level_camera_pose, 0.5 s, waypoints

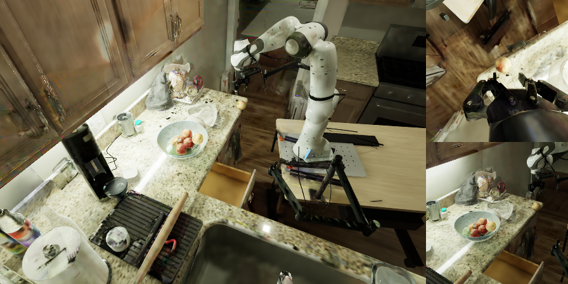R 192 900 1387, 8 99 -12, -82 -1 -58, 64. Camera 1027, 0 70 71, 100 0 0
R548725597508599488418499442064

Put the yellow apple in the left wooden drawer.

R551750593508599488418500443082
